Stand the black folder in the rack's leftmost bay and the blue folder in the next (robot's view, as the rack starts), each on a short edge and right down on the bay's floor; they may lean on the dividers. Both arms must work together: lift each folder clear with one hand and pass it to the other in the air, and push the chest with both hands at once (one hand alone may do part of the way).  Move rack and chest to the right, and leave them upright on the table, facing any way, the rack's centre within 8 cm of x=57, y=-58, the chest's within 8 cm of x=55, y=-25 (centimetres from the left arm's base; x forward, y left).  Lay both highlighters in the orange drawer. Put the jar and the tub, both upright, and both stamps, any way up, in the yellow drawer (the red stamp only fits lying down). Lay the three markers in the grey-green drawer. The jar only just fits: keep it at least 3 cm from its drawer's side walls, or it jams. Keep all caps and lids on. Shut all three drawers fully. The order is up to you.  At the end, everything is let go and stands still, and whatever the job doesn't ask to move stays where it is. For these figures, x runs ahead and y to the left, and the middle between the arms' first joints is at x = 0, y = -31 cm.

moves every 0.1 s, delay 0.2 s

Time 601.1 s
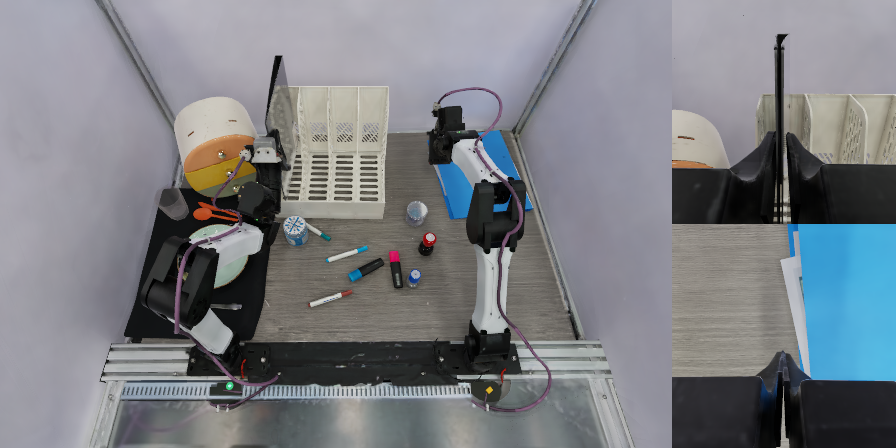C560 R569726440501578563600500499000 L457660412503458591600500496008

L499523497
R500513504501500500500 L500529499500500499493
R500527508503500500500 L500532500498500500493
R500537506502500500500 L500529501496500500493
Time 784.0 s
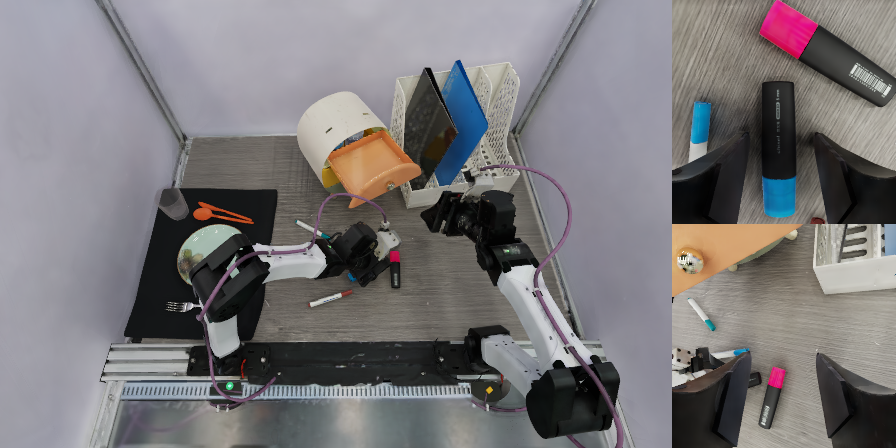C560 R553693373461543582590538523054 L517738355557577530547500412053

L494506496498500503460
L494506496498500503474
L495505496498500503474
L495505496498500503474
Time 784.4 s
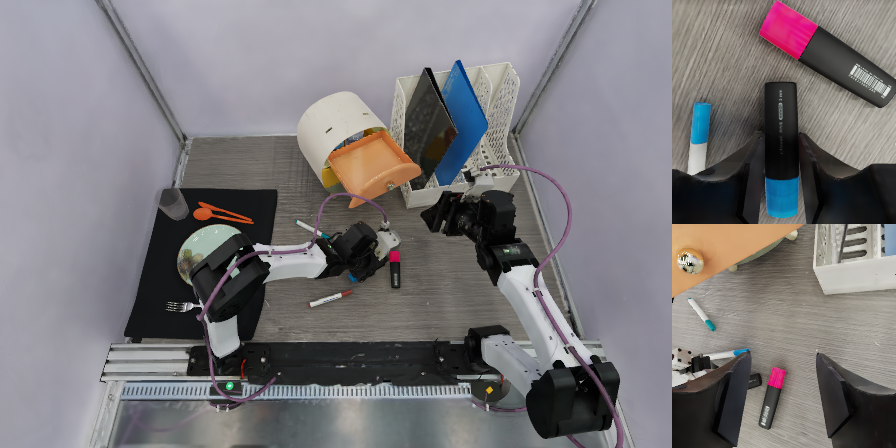C560 R553693373461543582590538523054 L517738355557577530547499412026

L489495497497498505490
L483486498496497507490
L482470499496496506490
L484455500498496504490
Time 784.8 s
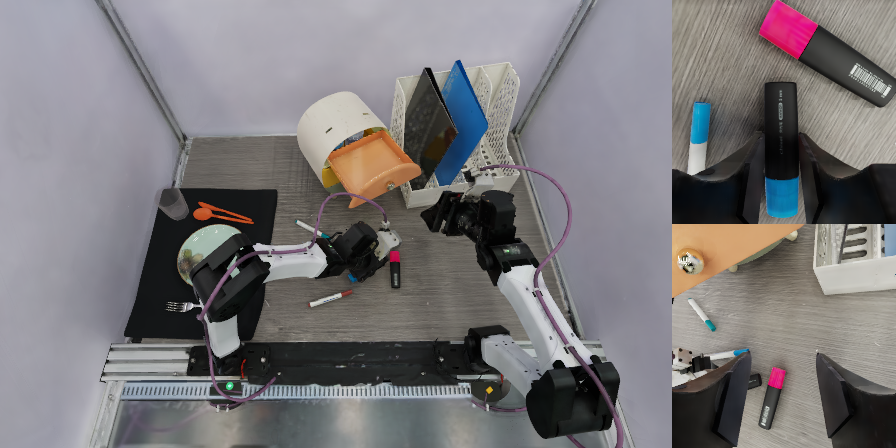C560 R553693373461542582590538523054 L516738354556578529547499412026

L483433505502494499490
L487411512507493493490
L490392518511492487490
L491384521513492484490
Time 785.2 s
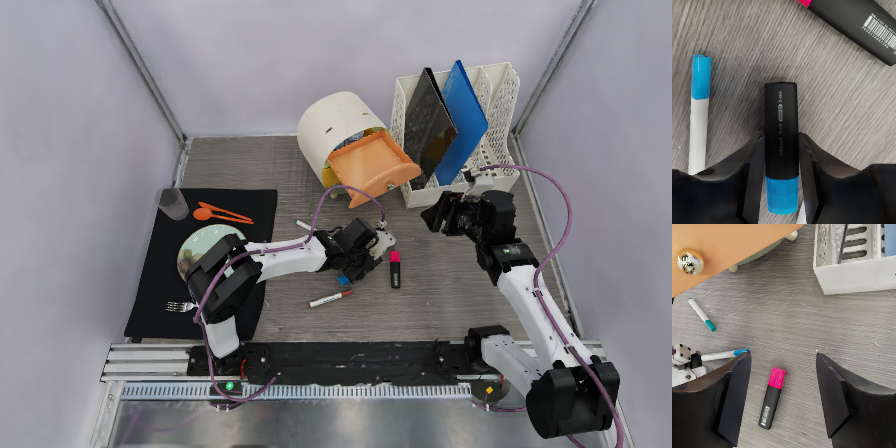C560 R553693373461542582590538523054 L508734352544587524550498414026

L489386520513492484490
L486392517512493486490
L491396519512496485490
L496397522513499484490
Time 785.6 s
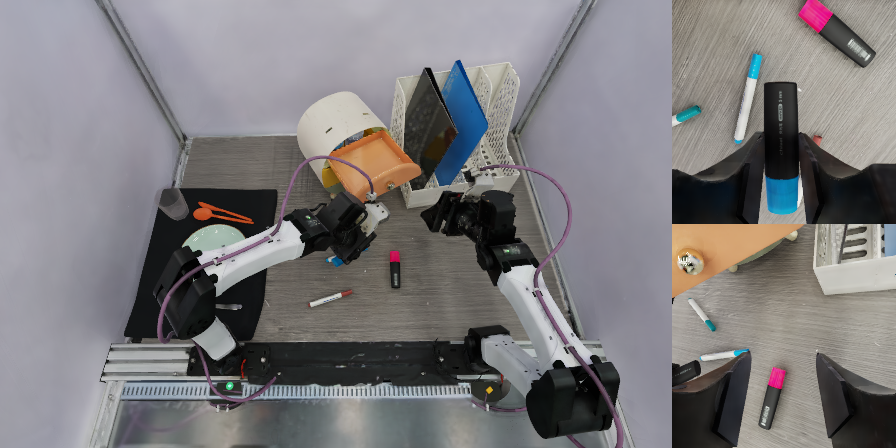C560 R553693373461542582590538523054 L505708356549581532556499417026

L502395543518497480490
L506392560522495475490
L504415578520490477490
L502441587517487480490
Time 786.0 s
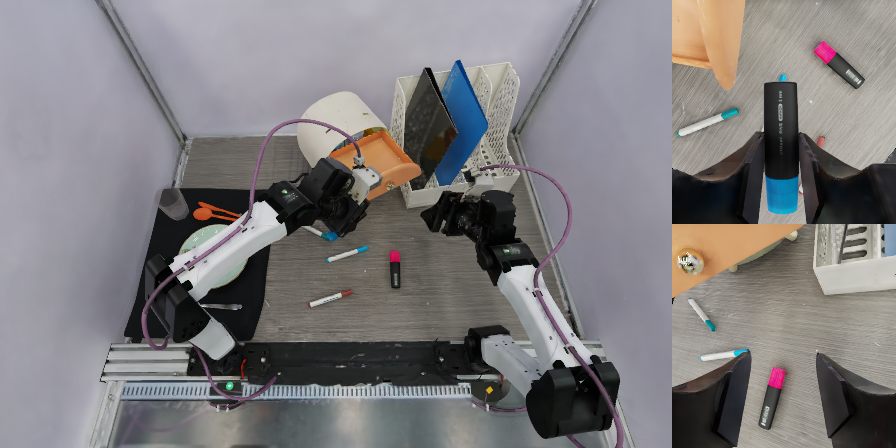C560 R553693373461542582590538523054 L503684366554572542562499422026

L510461588516487483490
L519467586518488485490
L534467577519491485490
L543467572521492485490
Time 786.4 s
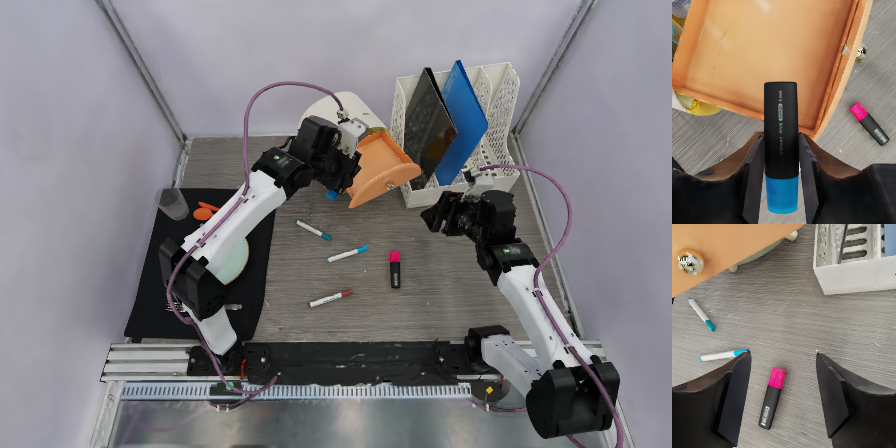C560 R553693373461542582590538523054 L501678391553565555573498432026

L541468555519495487490
L538470540516498488490
L528465522514500490490
L520456513514500489490
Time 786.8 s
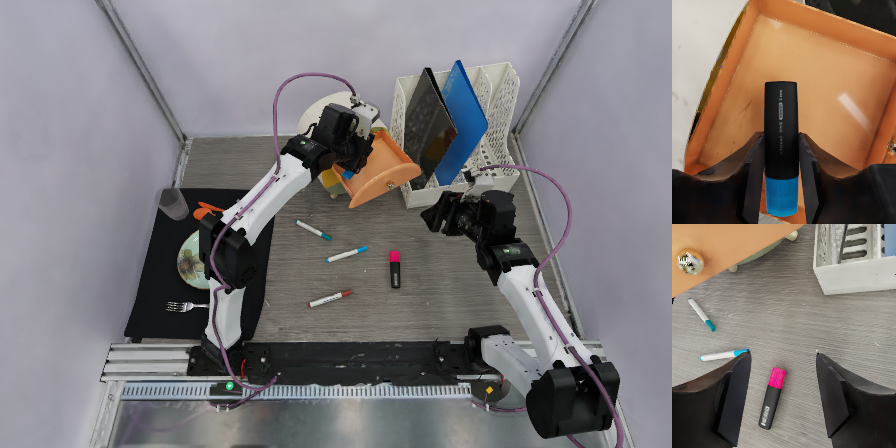C560 R553693373461542582590538523054 L511685409551560561577499437026

L512447509515500489490
L509443509516500489490
L509443509516500489490
L509444509515500489490
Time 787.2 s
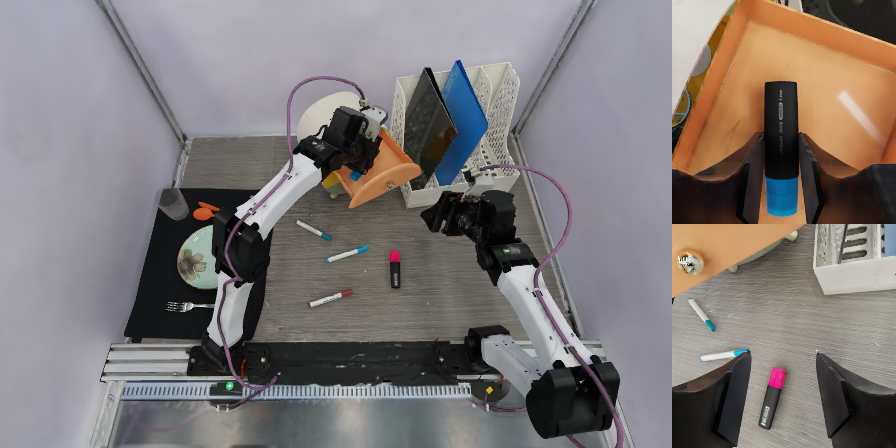C560 R553693373461542582590538523054 L515689411551561560577498436026

L508446508515500489490
L507452506513500491490
L504463503510500493490
L503475502506500495490
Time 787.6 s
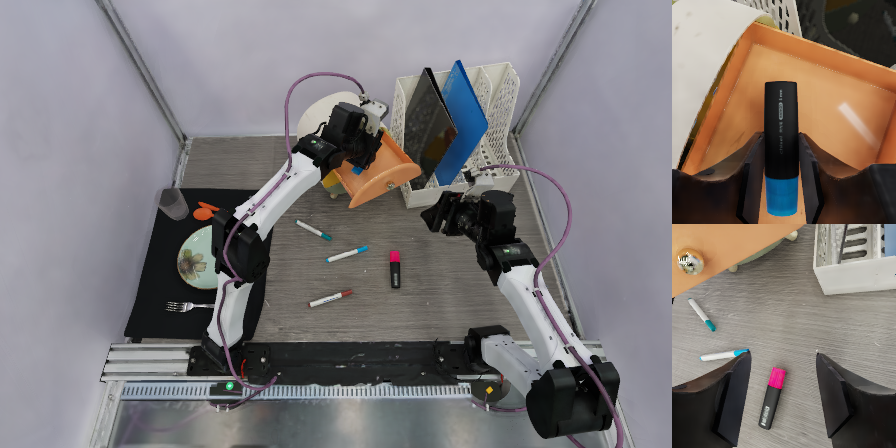C560 R553693373461542582590538523054 L516683413553555564577499437026

L501489502503500498490
hold
L500508500
L499509500
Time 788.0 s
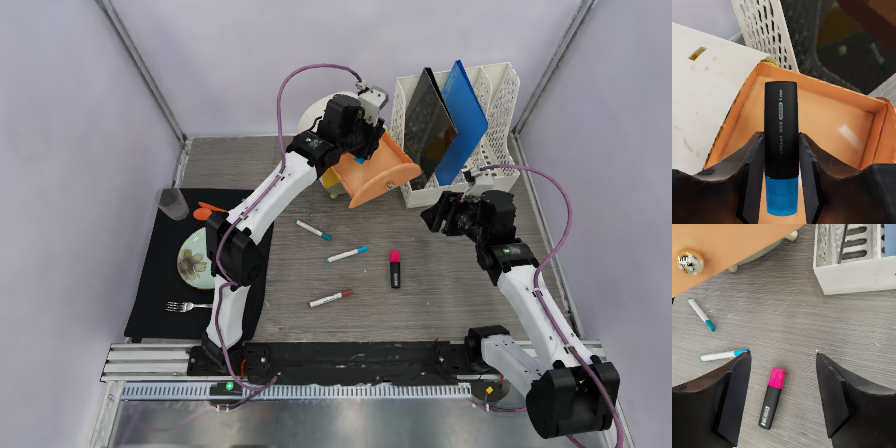C560 R553693373461542582590538523054 L517673414557546568577500436026

L499509500
L499509500
L499508500
L500508500
L500508500
L500508500
L499508500
R504523488492508494500 L501511503501500499490
R508546475483517488500 L504515506504500496490
R497560460479517482500 L503531504503500498490
R487570448477514478500 L501532502502500498490
R484565448480512478500 L500513501503500497490
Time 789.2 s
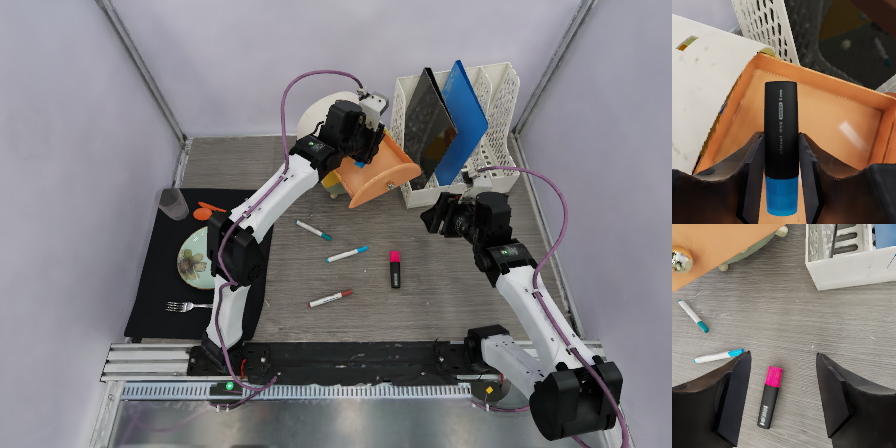C560 R552696371468547582592535516054 L517682414556549567577500436026

R488556453484513478500 L498500499503500497490
R492553458486513478500 L498499499
R494555459486512477500 L498500499
R495551464488507479500 L498500499500500499514
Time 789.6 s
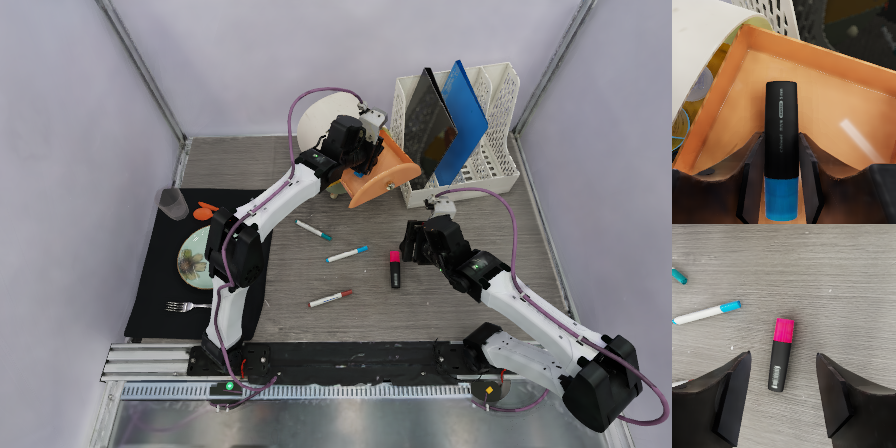C560 R539709357478564574597522510054 L518689414556549567577500436026

R494544468490503481500 L498500499500500500513
R501526481495503487500 L498500499500500500513
R506512490498503492500 L498497499
R510502497501504495500 L498495500
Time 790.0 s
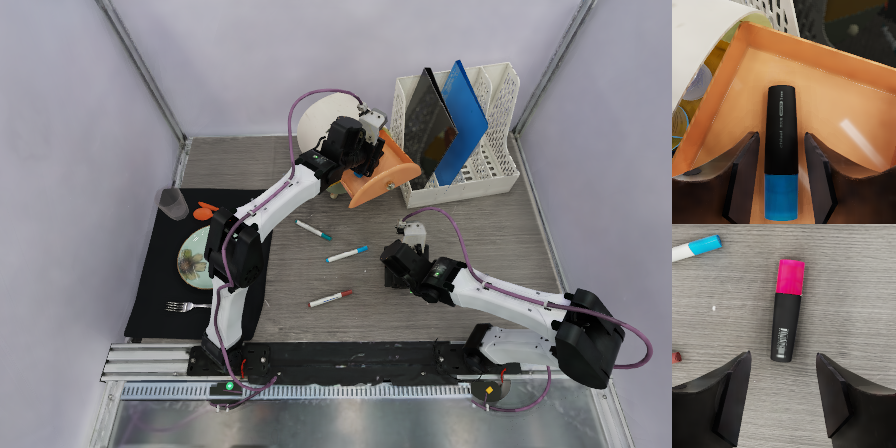C560 R533725346491577564600505508054 L517690414556549567577499436038

R511500498501503495500 L499495500
R511500497501502495500 L495477496501502501500
R511501497501501494500 L491461492500504502500
R510501497500501495500 L488457487499506503500
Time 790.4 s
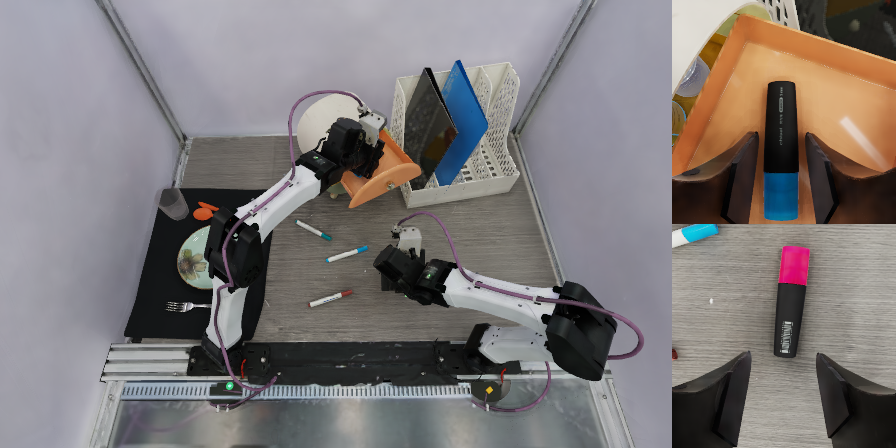C560 R532726345493577563600504506054 L517691414555550567577499436038

R507500497500500496500 L488458482499508503500
R504500498 L474477463496511506500
L464494446493513509500
L454503432492515510500
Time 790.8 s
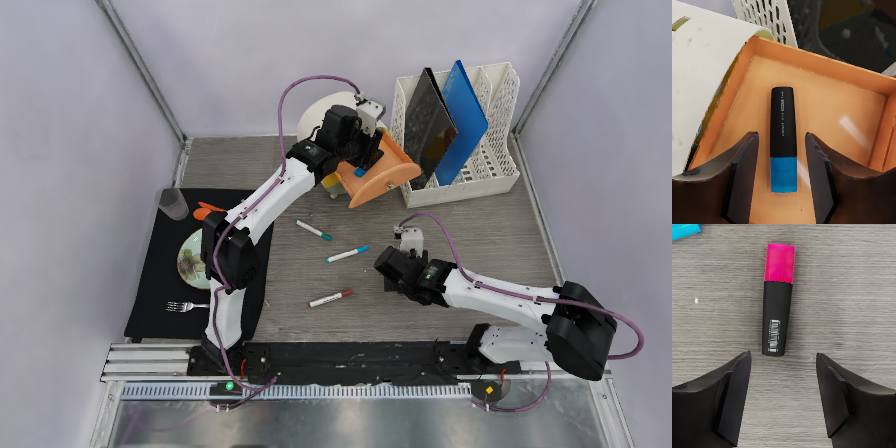C560 R535727344498577563600499504054 L515680411557549565575500434038

L450503427492516509500
L459504427495518507500
L469507427497520507500
L477519434499519507500
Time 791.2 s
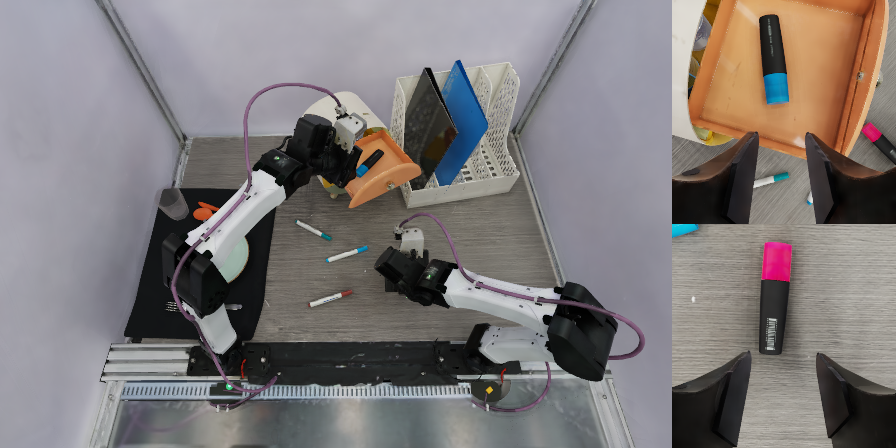C560 R535726344498577563600499504054 L500677393560557557568501427038

L479528442501517507500
L483545446499515508500
L487554447498515508500
L493560449496514508500
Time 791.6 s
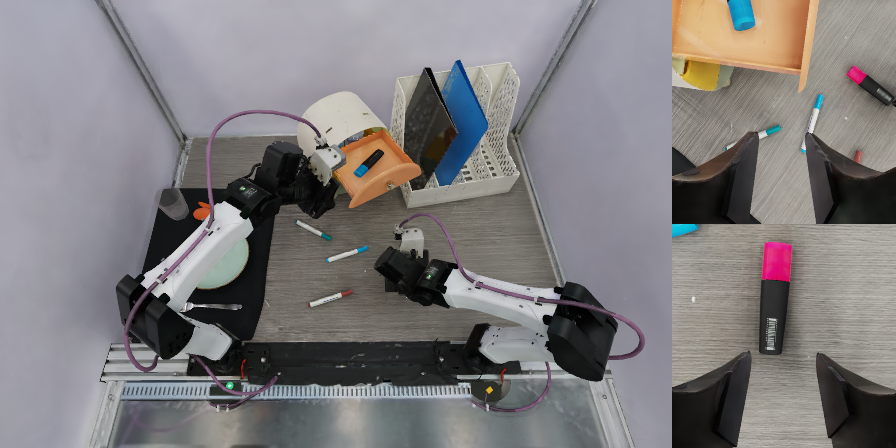C560 R535726344498577563600499504054 L489680373563560549558504419038

L495563451496512507500
L497563451495512506500
L498563451495511506500
L497562450494513506500
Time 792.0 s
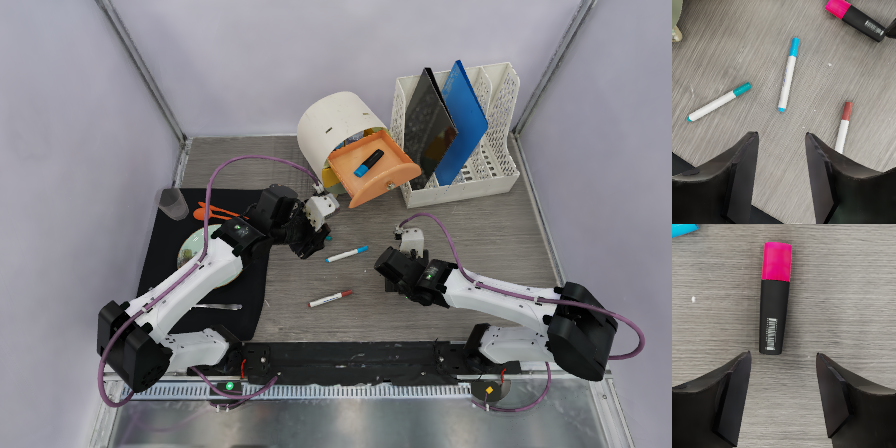C560 R535726344498577563600499504054 L483699355563568539549504413038

L496563448494514507500
L494555455493512508500
L493547461493511508500
L497527479496507505500
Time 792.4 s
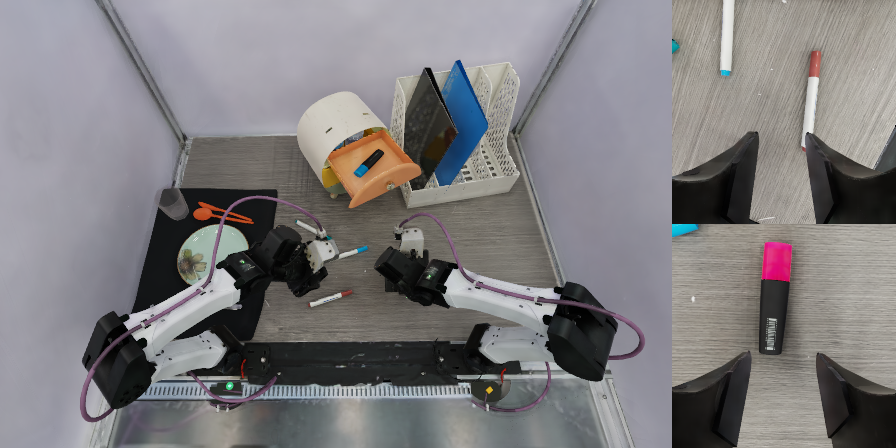C560 R535726344498577563600498505054 L480719337562574526538500408038

L499514491498504503500
L501505497499503502500
L502503499
L501504498499502502500
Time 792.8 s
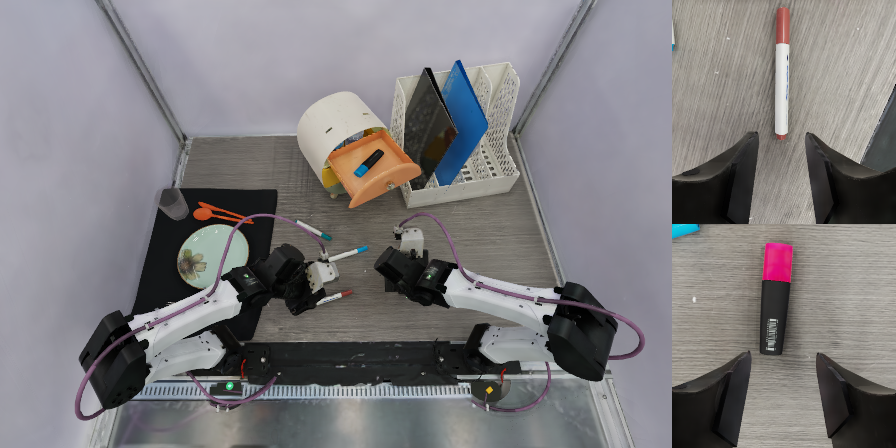C560 R535726344498577564600499505054 L478727330560578519533498406038

L501504498499502502500
L501504498499502502500
L500504499
L500502499
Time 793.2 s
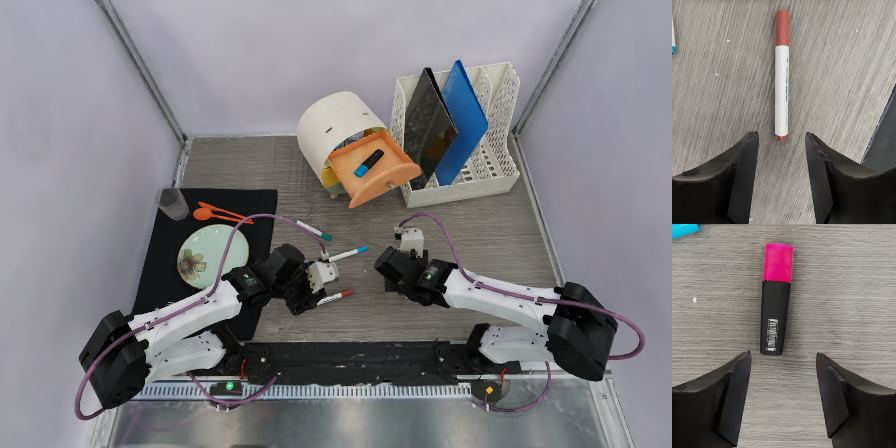C560 R535726344498577564600499505054 L479727330560578519532498405038

hold
hold
hold
R490510508500502501500 L507503504501499498500
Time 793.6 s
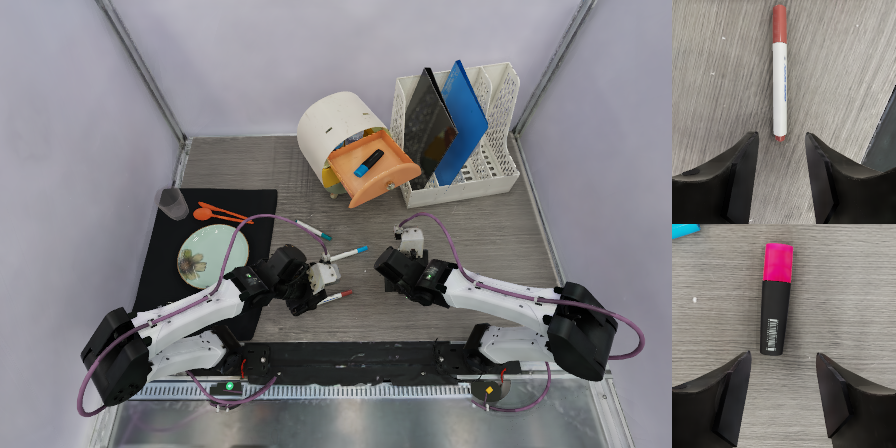C560 R535726344498577564600499505054 L478728330559579518531498405038

R481520516500505502500 L515508509503497497500
R484527522500505501500 L521512510503498496500
R492528524500505501500 L524516510502498496500
R498518524502506503500 L521518508501498497500
R502514524503506503500 L519520507
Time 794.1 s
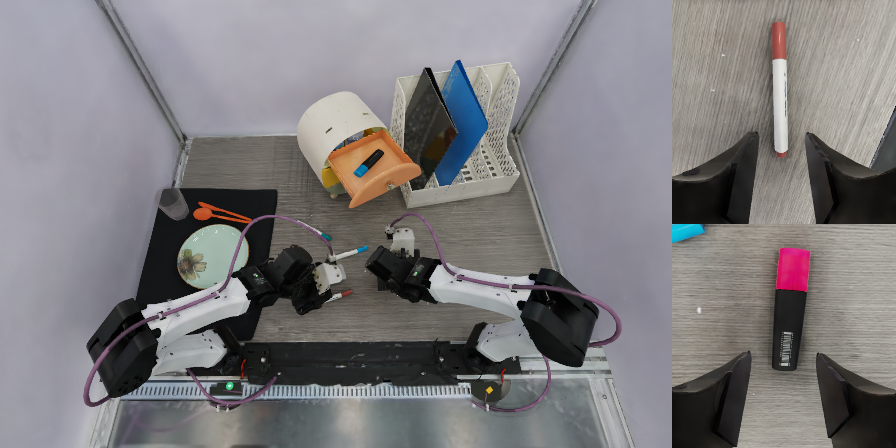C560 R531732347500578562600498504054 L483730331560578518530500404038

R504515515501504501500 L513518505500498499500
R507515507499503498500 L508516504
R508513502499502498500 L502514502498497500500
R509511499498502497500 L499514500498497501500
